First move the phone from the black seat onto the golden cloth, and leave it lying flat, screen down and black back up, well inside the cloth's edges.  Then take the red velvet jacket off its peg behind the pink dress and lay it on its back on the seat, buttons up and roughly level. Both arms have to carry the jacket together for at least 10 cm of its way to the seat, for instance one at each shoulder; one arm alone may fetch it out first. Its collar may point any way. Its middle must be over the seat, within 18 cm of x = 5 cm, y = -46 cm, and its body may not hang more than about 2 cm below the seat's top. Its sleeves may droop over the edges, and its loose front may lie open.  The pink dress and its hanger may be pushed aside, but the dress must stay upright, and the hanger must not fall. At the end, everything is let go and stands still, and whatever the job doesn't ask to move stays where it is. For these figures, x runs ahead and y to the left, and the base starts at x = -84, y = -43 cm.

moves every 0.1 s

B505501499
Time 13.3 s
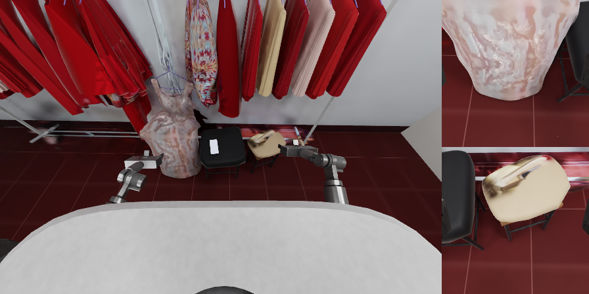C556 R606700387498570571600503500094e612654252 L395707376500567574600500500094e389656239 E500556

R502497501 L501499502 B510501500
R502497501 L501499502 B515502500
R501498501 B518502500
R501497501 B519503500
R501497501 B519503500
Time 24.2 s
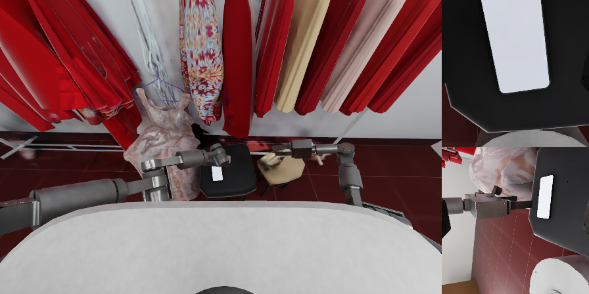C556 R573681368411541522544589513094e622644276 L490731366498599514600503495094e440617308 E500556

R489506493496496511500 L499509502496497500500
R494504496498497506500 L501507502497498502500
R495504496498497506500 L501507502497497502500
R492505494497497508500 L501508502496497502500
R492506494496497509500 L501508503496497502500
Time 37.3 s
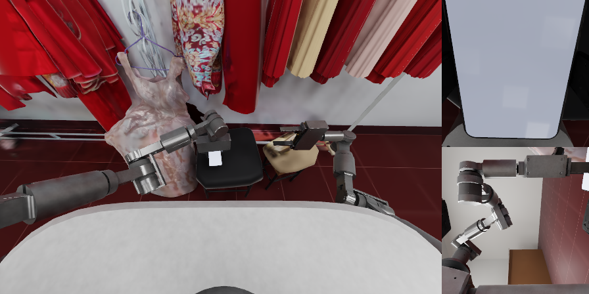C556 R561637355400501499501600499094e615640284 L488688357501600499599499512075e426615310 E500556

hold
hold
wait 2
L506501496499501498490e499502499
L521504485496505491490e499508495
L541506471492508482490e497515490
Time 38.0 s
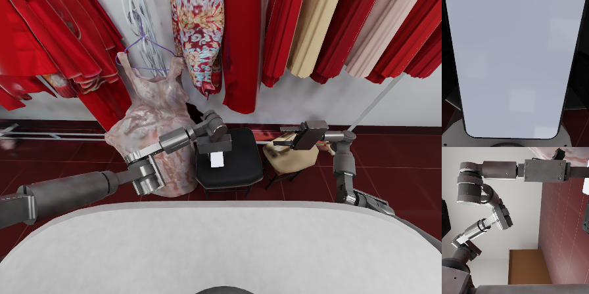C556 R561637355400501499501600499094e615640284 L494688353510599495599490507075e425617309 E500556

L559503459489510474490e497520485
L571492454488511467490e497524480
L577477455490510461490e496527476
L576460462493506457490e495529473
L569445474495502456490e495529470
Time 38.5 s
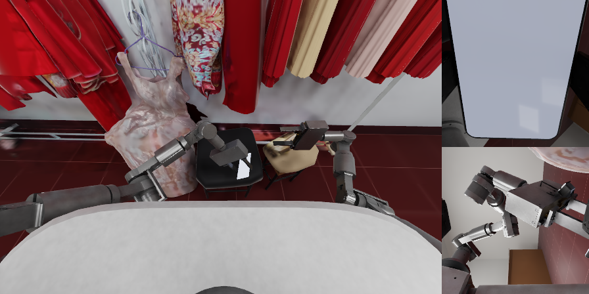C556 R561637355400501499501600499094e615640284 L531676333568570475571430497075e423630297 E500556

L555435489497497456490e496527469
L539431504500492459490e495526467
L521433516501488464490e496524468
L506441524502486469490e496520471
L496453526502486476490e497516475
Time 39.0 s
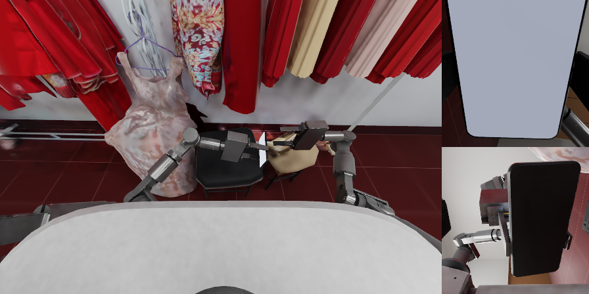C556 R561637355400501499501600499094e615640284 L545642339599512492512401500075e422641282 E500556

L492467522501489483490e498511481
L494481514501493490490e499507489
L497494505500497496490e499503495
hold
hold
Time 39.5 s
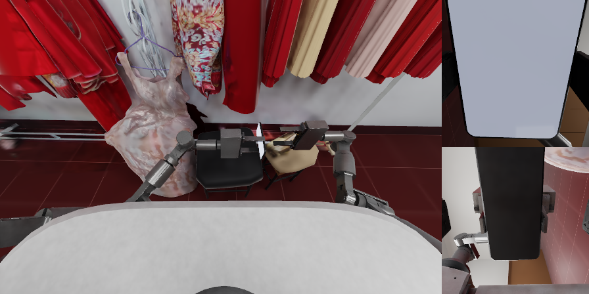C556 R561637355400501499501600499094e613640284 L542636343600500501500400500075e421644278 E500556

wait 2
R476501500e485505498
R433500500e457511492
R424497498e451511491
R459497497e474506494
R491500499
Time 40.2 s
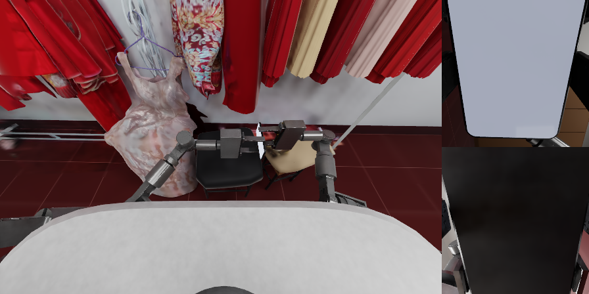C556 R537635354400501498501600500094e600643282 L542636344600500501500400500075e421644278 E500556

hold
hold
hold
R500500500500500500466
R500500500500500500466
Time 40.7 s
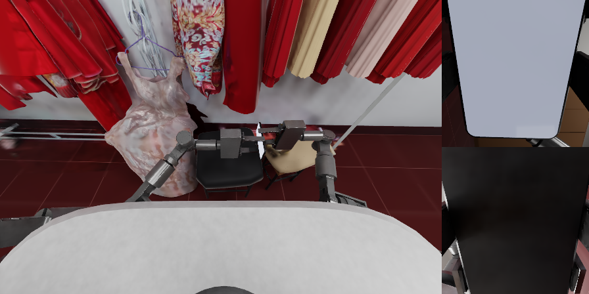C556 R537636354400501499501600500076e600643282 L542636343600500501500400499075e421644278 E500556

R500500500500500500484
R500500500500500501485
R500500500500500501486
R500500500500500500486
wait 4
L500500500500500500520
L500500500500500500520
L500500500500500500509
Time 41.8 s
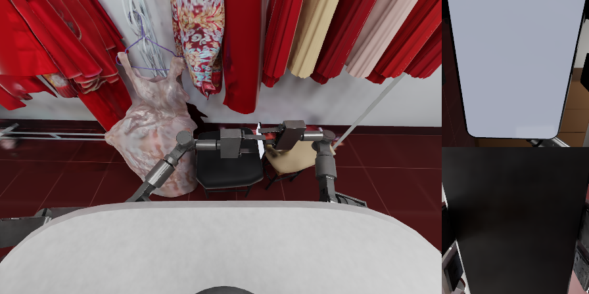C556 R537636354400501499501600500075e600643281 L542636344600500501500400499094e420644277 E500556

hold
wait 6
L492505498e494504495
L468516491498498499500e479515479
L438528479496497498500e458526457
L414537464496497498500e442529438
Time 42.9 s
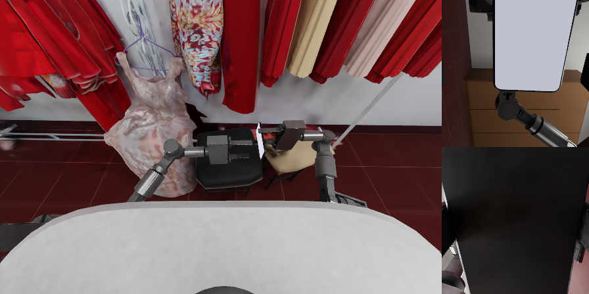C556 R537636354400501499501600500075e600643281 L524642338600497504496400502094e409650265 E500556

L401537448498497499500e431524425
L400530433e427514417
L409518424501501502500e429502419
L425507425502503503500e438492430
L446500436502504503500e451488446
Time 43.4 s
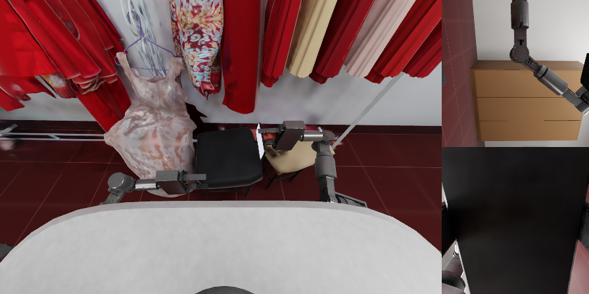C556 R537636354400501499501600499075e600643281 L479651303600498504498400500094e377654228 E500556

L469499459501503502500e470490468
L488500484e489496488
L497500497
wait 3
R499502500e500500501
R497506502503499497490e501499503
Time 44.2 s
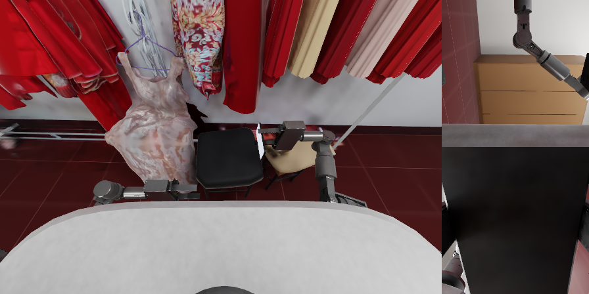C556 R537637354400501498501600500075e600643282 L473652295600500501500400500094e370652221 E500556

R495511504506498494490e503497506
R494517506509498491490e505496508
R494523508512497488490e506495510
R496528510515495486490e507492513
R498533511517494484490e509491515
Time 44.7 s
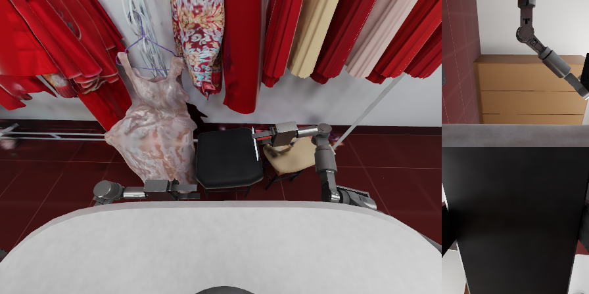C556 R534648358403522494520595523075e603640287 L473652295600500501500400500094e370652221 E500556

R502538512518493482490e510490516
R509541514519491481490e511488517
R516543516521489480490e511486519
R523545517521487478490e512485519
R531545518521485477490e513484519
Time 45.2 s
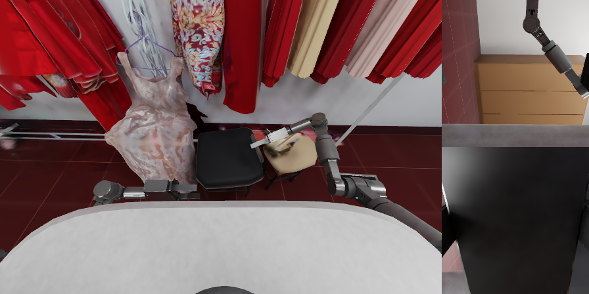C556 R542672365419558491541566562075e609633296 L473652295600500501500400500094e370652221 E500556

R540542520521484477490e514484518
R549540522519483476490e514483518
R556536522517481476490e514482518
R561530522516480476490e514482516
R565525522514481477490e514483514
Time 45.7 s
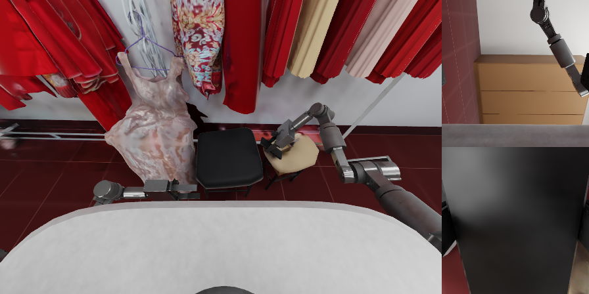C556 R570691376454589494532523592075e616624305 L473652295600500501500400500094e370652221 E500556

R567519521511481478490e513484513
R566512520509482479490e512484512
R563507518507483481490e511486510
R559503515505485483490e510487508
R551500513504488485490e509489507
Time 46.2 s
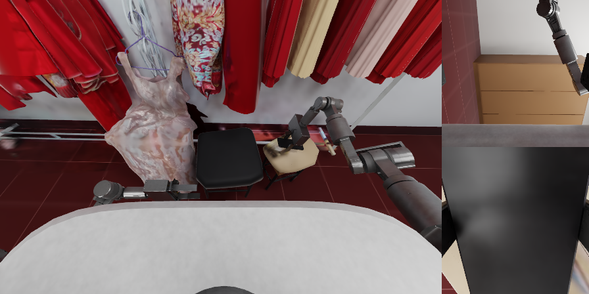C556 R603697385489599498505503600075e621617310 L473652295600500501500400500094e370652221 E500556

R542499510503490488490e507491505
R531498507501492491490e505493504
R518498504500496495490e502495503
R507499502e501499501
hold
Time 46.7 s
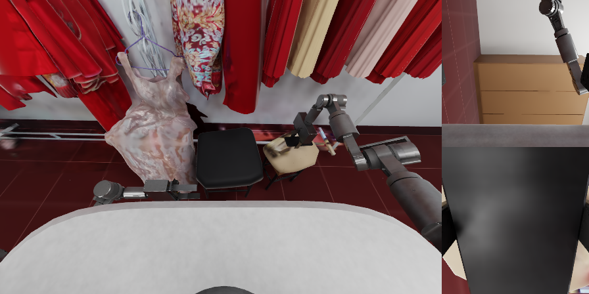C556 R614696388500600499496501600075e623614312 L473652295600500501500400500094e370652221 E500556

hold
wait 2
R500514502e495503500
R500541502e484506501
R499547498e482507500
R497525497e491505499
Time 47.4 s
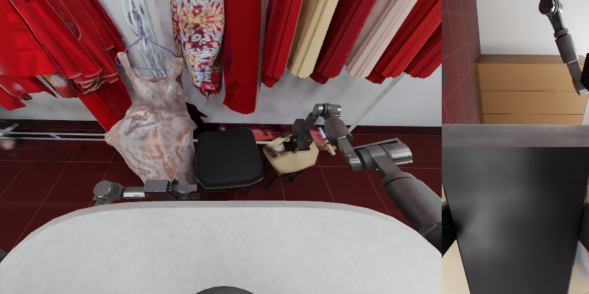C556 R616710388500600499497501600075e619615312 L473652295600500501500400500094e370652221 E500556

R498505499
hold
hold
hold
hold
R500501500500500500520
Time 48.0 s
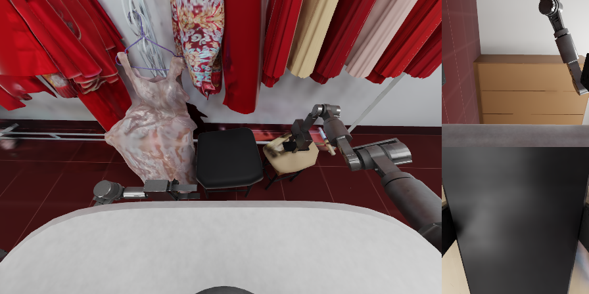C556 R615710388500600499497501600080e618615312 L473652295600500501500400500094e370652221 E500556

R501501500500500500520
R500500500500500500509
hold
hold
hold
R500495500
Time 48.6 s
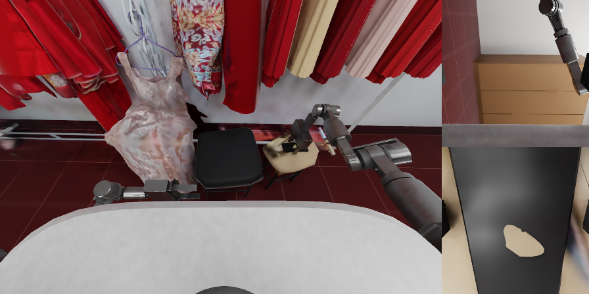C556 R615709388500600499496501600094e618615312 L473652295600500501500400500094e370652221 E500556

R500489500
R500486500
R501486500
R501487500
R500488500
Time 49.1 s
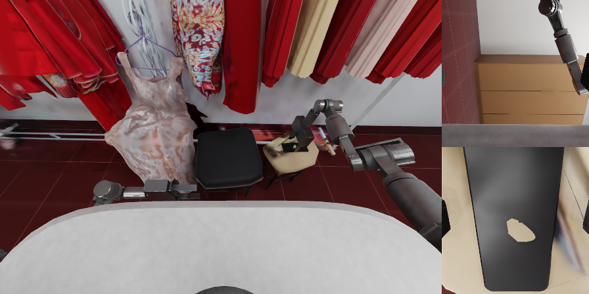C556 R614702388500600499496501600094e620615312 L473652295600500501500400500094e370652221 E500556

R500493500
hold
hold
hold
R502500501501501500500e503503497
R507498505504504500500e509506493
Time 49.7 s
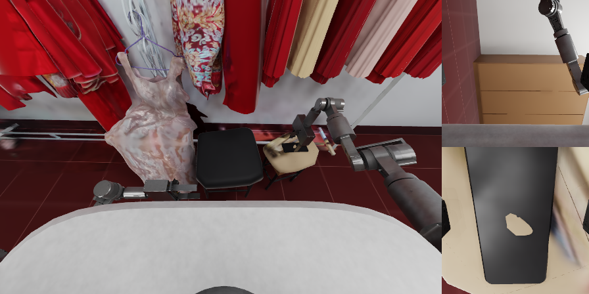C556 R615700389500600501497499600094e622616311 L473652295600500502500400500094e370652221 E500556

R512495510508507499500e516509488
R515492513511510499500e523512482
R517488513514512500500e528514477
R516485510515513502500e533515472
R513483505515513503500e535513468
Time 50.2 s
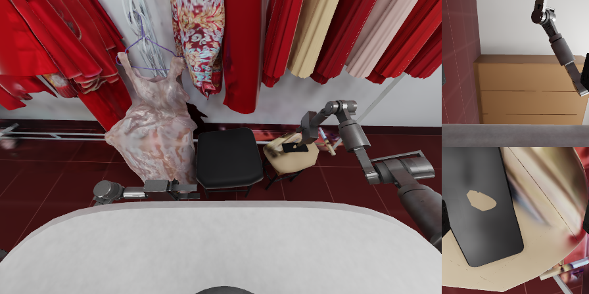C556 R621694396501597525519476595094e635621300 L473652295600500501500400500094e370652221 E500556

R507481499515511504500e536512466
R501481492515510505500e536510463
R495482485513509506500e534508463
R489484480510506507500e530505465
R486486477508504507500e527502469
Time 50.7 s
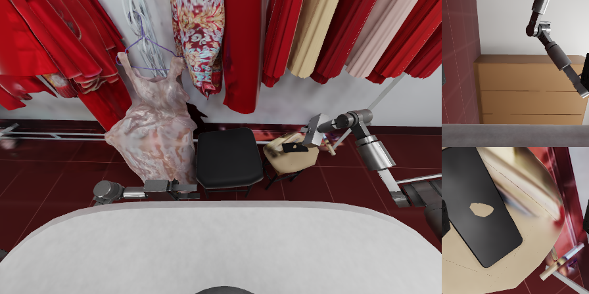C556 R618683391496588547538458582094e652625284 L473652295600500501500400500094e370652221 E500556

R486489477506503507500e522501473
R488493480504502505500e516500479
R493497487502501503500e510500488
R498499495e504500495
hold
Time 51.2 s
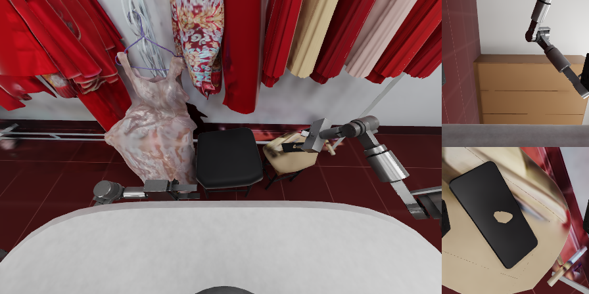C556 R614680384492585552543456579094e658625276 L473652295600500502500400500094e370652221 E500556

hold
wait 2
R500501501501501500500e499501499
R502501504502503501500e499502498
R504502508504505502500e499504496
R506502513506507504500e499506493
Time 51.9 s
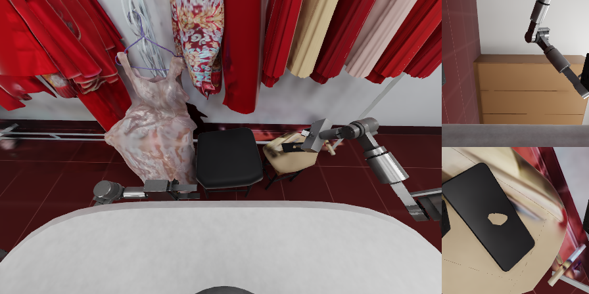C556 R615680386493583556548454574094e658626274 L473652295600500502500400500094e370652221 E500556

R508503515508509505500e498507490
R510503517510511506500e498509488
R512502518511512506500e498509486
R514501517512512507500e497510484
R515499516514512508500e497511481
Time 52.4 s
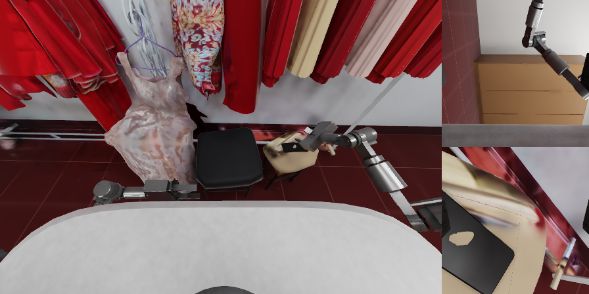C556 R622680396497569572568448552094e657630267 L473652295600500502500400500094e370652221 E500556

R516499515515512509500e497511479
R516497512516511510500e497511478
R515495508516510511500e497511476
R513494504516508511500e497510475
R511493500517506511500e497510474
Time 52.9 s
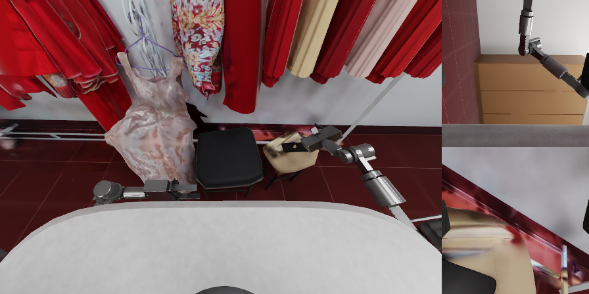C556 R630677402501544590586453522094e656636255 L473652295600500502500400500094e370652221 E500556

R508493494517504512500e497509473
R503494489515502512500e496508472
R500494485514500512500e496507473
R496495480513497512500e497506473
R492496476512495511500e497505473
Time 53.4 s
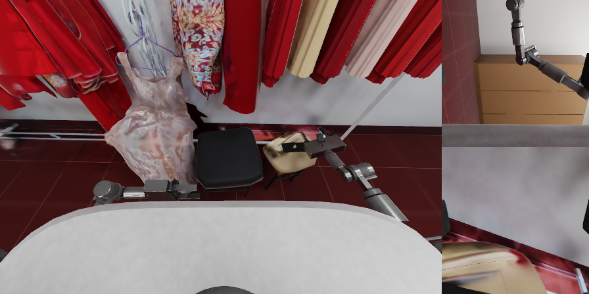C556 R630672395493518598595470512094e655639241 L473652295600500502500400500094e370652221 E500556

R489497473511494512500e496504473
R485499470509493511500e495504474
R482501468507491509500e496503475
R481502467505490511500e497501477
R481503467504490509500e497501479
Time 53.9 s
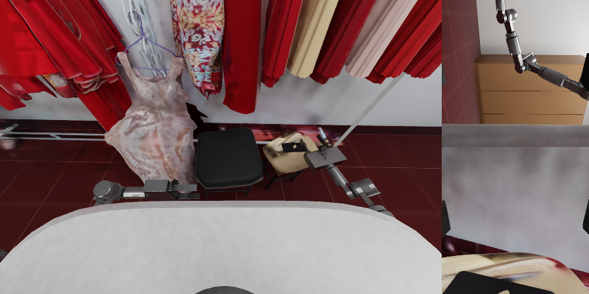C556 R622671379477501597597488523094e653640229 L473652295600500502500400500094e370652221 E500556

R482504468503491508500e498500481
R483505470502491507500e498500483
R485505473501492506500e498500486
R488504478500494505500e499500489
R491503484500495504500e499500492
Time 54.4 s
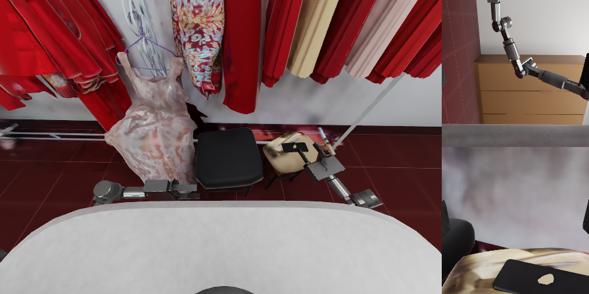C556 R615673366464495593593499536094e652640221 L473652295600500502500400500094e370652221 E500556

R494502490500497502500e499500496
R498501496e500500498
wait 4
B503502506
B505503511
B508504516
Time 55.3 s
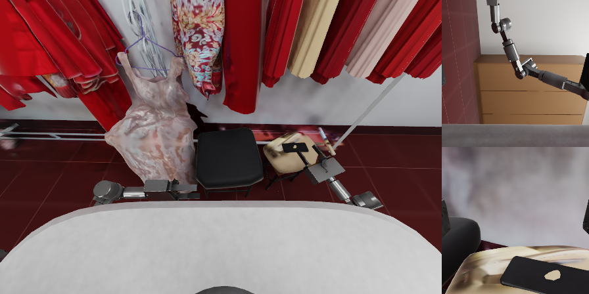C556 R614674365462495593593500538094e652640221 L473652295600500502500400500094e370652220 E500556

B509504518
B510504521
B510504522
B510504522
B510505522
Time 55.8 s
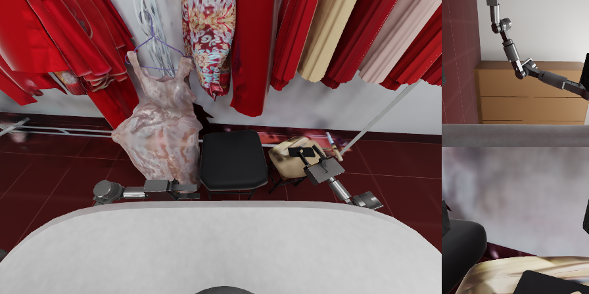C557 R614677362464495593593500536094e650643218 L472655296600500500500400500094e367655223 E500556

B510505522
B510505521
B510504521
B510504521
B510504522
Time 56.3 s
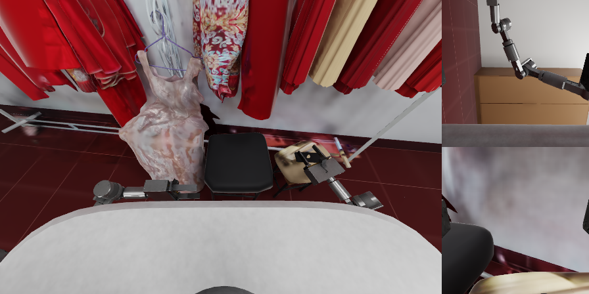C556 R618678363462495593593500538094e656644219 L477656294600500502500400500094e374656219 E500556

B510505522
B510505522
B510505522
B510504522
B510504521
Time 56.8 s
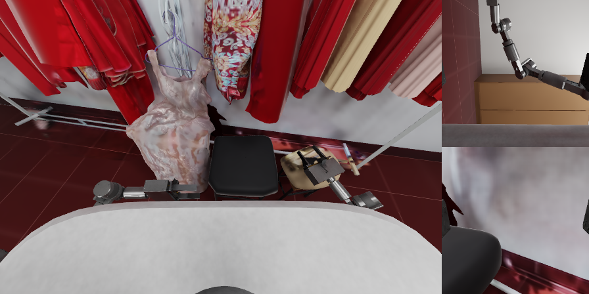C556 R619671366463495593593500537094e657637222 L478649299600500501500400500094e374649224 E500556

B510504521
B510504521
B510504522
B510504522
B510505522
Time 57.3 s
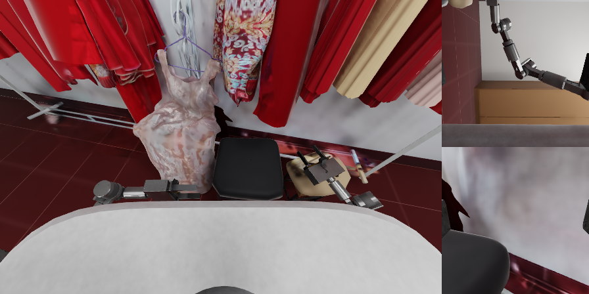C556 R612674370462495593593500538094e651640226 L472652301600500502500400500094e368652226 E500556

B510505522
B510505522
B510504522
B510504522
B510504521
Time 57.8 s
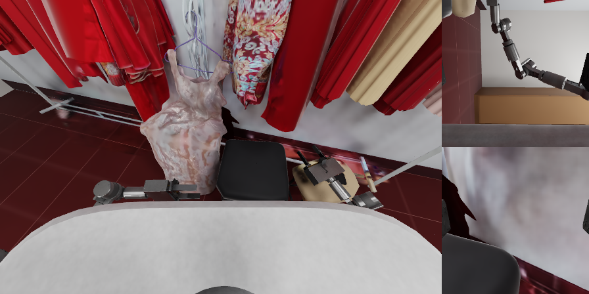C556 R616673365463495593593500537094e654639221 L475651297600500501500400500094e371651222 E500556

B510504521
B510504521
B510504522
B510504522
B510505522
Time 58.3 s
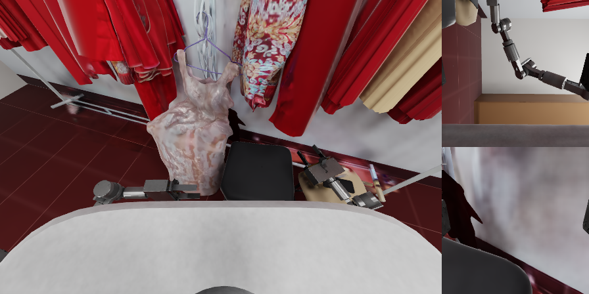C556 R615676367462495593593500538094e653642223 L474653298600500502500400500094e371653223 E500556

B510505522
B510505522
B510504521
B510504521
B510504522
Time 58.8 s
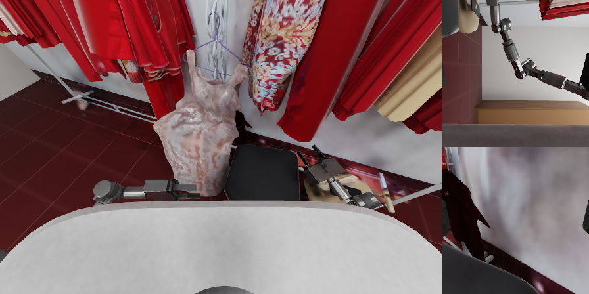C556 R610676366462495592593500538094e649642223 L469653297600500502500400500094e366653222 E500556

B510504522
B510504522
B510504522
B510504521
B510504522
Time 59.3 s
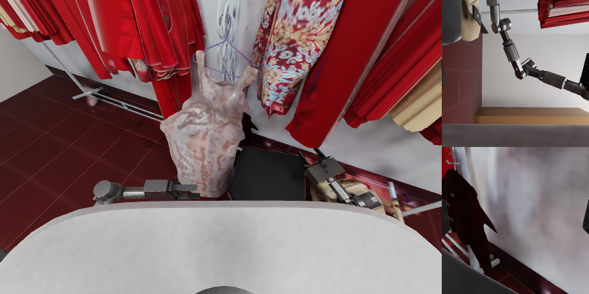C557 R612679364463495593593500537094e650645220 L472657296600500501500400500094e368657221 E500556

B510504522
B510504522
B511504522
B511504521
B511504521
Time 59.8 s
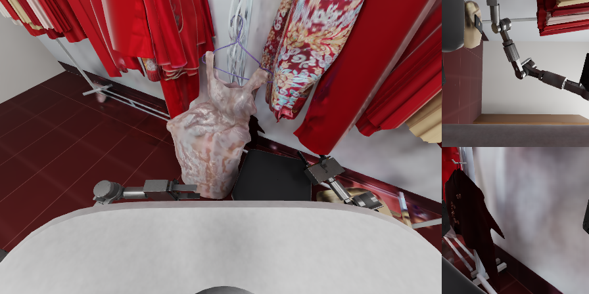C557 R615673359463495593593500537094e652639215 L473650292600500501500400500094e369650218 E500556

B510504521
B510504522
B510504522
B510504522
B510504522
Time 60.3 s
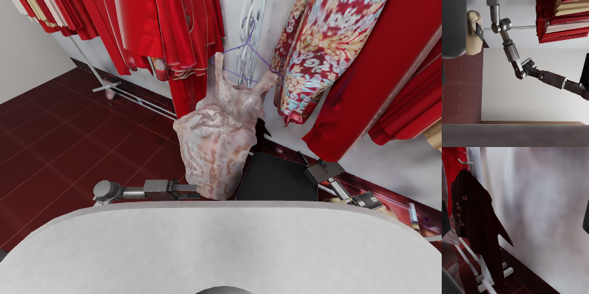C556 R617679363463495593593500537094e654645219 L476657296600500501500400500094e371657221 E500556

B510504522
B510504522
B510504521
B510504521
B510504521
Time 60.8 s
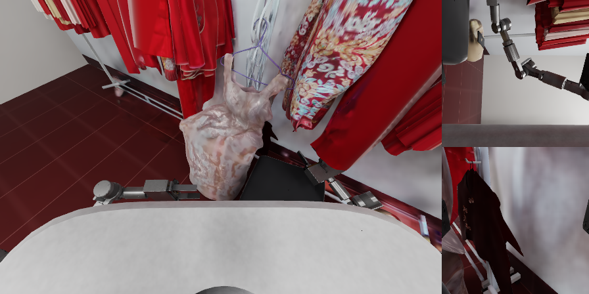C556 R611672368462495592592500538094e650638225 L471650299600500502500400500094e368650224 E500556

B510504522
B510504522
B510504522
B508503516
B505502510
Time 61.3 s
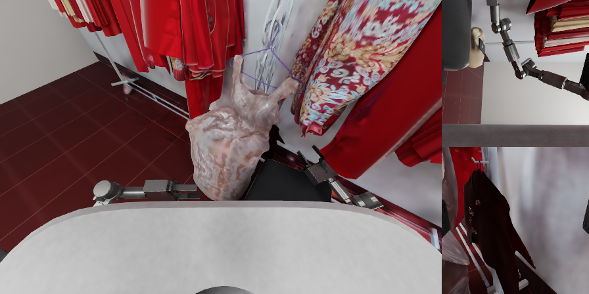C556 R615674367462495592592500538094e654640223 L475652297600500502500400500094e372652222 E500556

B503501506
hold
hold
hold
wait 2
R500502505e497503505
